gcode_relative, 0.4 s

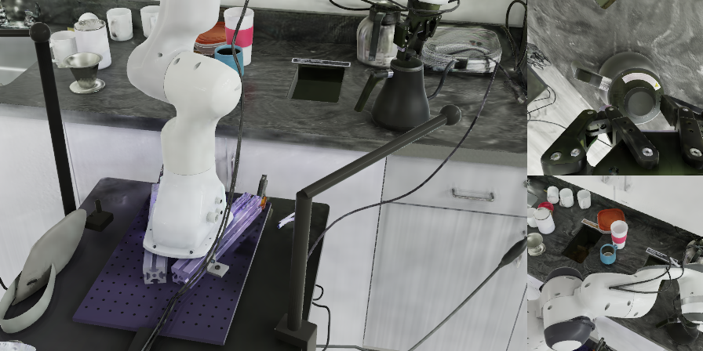R 421 -438 188, 11 14 -98, 77 -63 0, 56. Camera -1092 -395 807, 81 17 -56, 21 -98 0

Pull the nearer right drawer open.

G91 G1 X-30.7 Y-24.3 Z36.0 A-7.9 B-1.2 C5.4 S51.1
